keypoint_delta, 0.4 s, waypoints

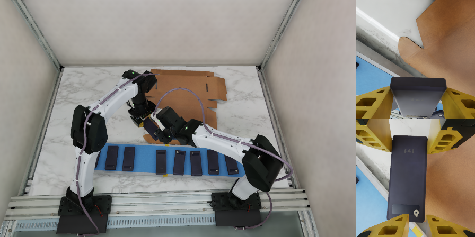R -41 850 427, -42 80 42, 70 -1 71, 15. L -110 870 483, 13 98 -17, 74 2 67, 45. Camera 977, 3 87 50, 100 -4 0

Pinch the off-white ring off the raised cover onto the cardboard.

R493514505503499503497499497 L500500500466499470534501530
